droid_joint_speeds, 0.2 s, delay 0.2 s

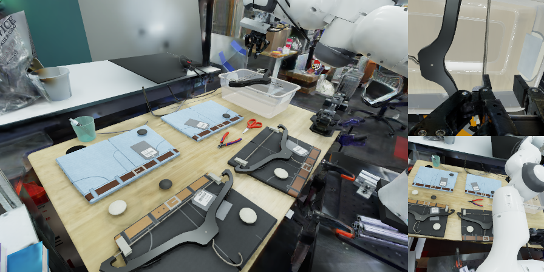R joints -3 75 -84 -50 75 97 42, 683 -463 267, 11 -16 -98, 98 -11 13, 33. Camera 308 608 481, 42 -71 -56, -83 -55 7

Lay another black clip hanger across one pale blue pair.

[0.01, 0.00, -0.01, -0.02, 0.00, 0.00, -0.01, 0.63]
